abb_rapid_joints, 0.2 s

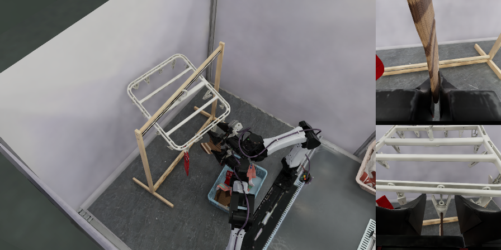R joints 51 86 70 39 57 -23, 370 -79 403, 97 -12 22, -13 -99 4, 54. L joints -63 117 67 58 -56 8, 358 -89 190, 99 -13 7, -13 -99 -2, 4. Camera 0 612 1563, 33 -45 -83, -80 -59 0
T_ROB_R: MoveAbsJ [51.0,85.6,70.2,39.4,56.9,-22.8], vmax, fine, tool0;
T_ROB_R: g_MoveTo 54.5;
T_ROB_L: MoveAbsJ [-63.4,117.1,67.2,58.4,-55.6,8.2], vmax, fine, tool0;
T_ROB_L: g_MoveTo 3.7;

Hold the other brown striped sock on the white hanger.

T_ROB_R: MoveAbsJ [51.0,85.7,70.0,39.3,57.0,-22.7], vmax, fine, tool0;
T_ROB_R: g_MoveTo 55.2;
T_ROB_L: g_MoveTo 0.0;
